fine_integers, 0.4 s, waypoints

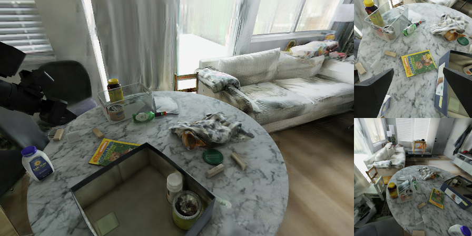R 390 20 271, 68 5 -73, 12 -99 5, 86. Camera 223 -507 562, 68 46 -57, 57 -82 1
39032,2003,27065,-29093,-2093,-11577,8600

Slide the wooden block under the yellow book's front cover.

48824,9362,20285,-28136,-7246,-9121,8600
